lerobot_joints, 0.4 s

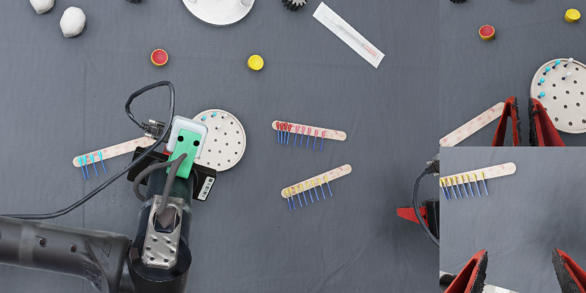R joints 21 111 -31 -23 -76 74, 256 -262 126, 7 19 -98, 15 -97 -18, 49. L joints -1 147 -40 86 94 -80, 367 96 84, 67 -22 -71, -30 -95 1, 13. Camera 300 191 719, 9 -24 -97, -3 -97 24
{"right_j1.pos": 21.4, "right_j2.pos": 110.9, "right_j3.pos": -31.2, "right_j4.pos": -23.4, "right_j5.pos": -75.6, "right_j6.pos": 74.5, "right_grip.pos": 50, "left_j1.pos": -1.2, "left_j2.pos": 146.6, "left_j3.pos": -40.4, "left_j4.pos": 85.7, "left_j5.pos": 93.5, "left_j6.pos": -79.7, "left_grip.pos": 13}

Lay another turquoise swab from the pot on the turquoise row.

{"right_j1.pos": 21.4, "right_j2.pos": 110.9, "right_j3.pos": -31.2, "right_j4.pos": -23.4, "right_j5.pos": -75.6, "right_j6.pos": 74.5, "right_grip.pos": 51, "left_j1.pos": 5.7, "left_j2.pos": 149.0, "left_j3.pos": -46.2, "left_j4.pos": 96.2, "left_j5.pos": 86.4, "left_j6.pos": -75.8, "left_grip.pos": 13}
